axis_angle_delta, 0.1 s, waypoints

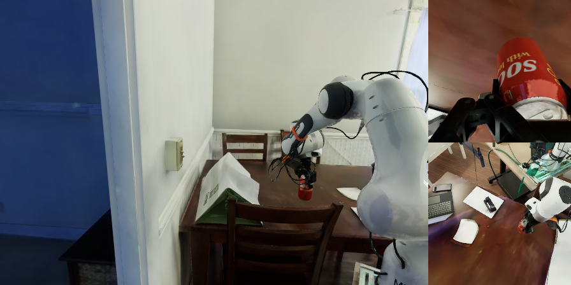R 630 351 128, 20 -14 -97, 58 81 0, 64. Camera -563 112 611, 80 55 -23, 57 -82 2

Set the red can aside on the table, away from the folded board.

position: 5.2 -1.3 -0.8; rotation: 0.02 0.03 1.00 11.1; gripper: 2.4
